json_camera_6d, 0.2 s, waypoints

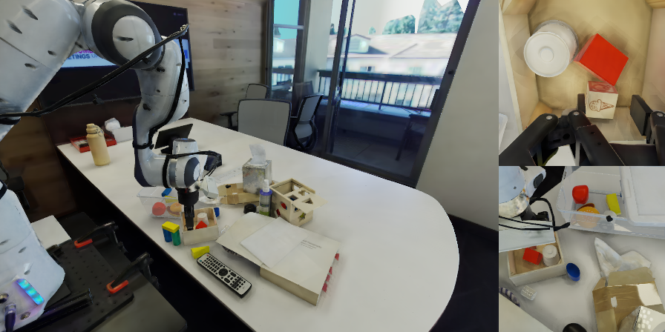R -225 229 924, -4 91 41, 23 40 -88, 48. Camera 647, -1 -90 -43
{"arm": {"position": [-0.225, 0.229, 0.924], "rotation": [0.971, -0.059, 0.230, 0.234, 0.404, -0.884], "gripper": 0.048}}

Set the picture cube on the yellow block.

{"arm": {"position": [-0.226, 0.240, 0.935], "rotation": [0.972, -0.050, 0.229, 0.229, 0.413, -0.882], "gripper": 0.047}}
